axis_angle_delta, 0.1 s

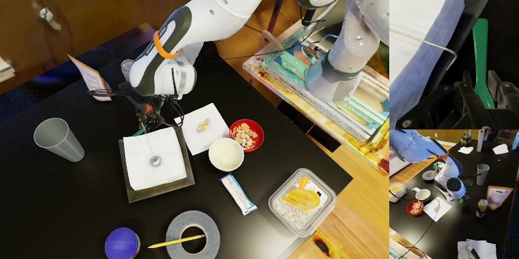R 587 -335 19, 51 8 -86, 3 -100 -7, 27. Camera 733 93 825, -31 -33 -89, -74 67 0

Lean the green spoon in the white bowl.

position: 0.2 -0.3 -0.4; rotation: -0.66 0.02 -0.75 1.3
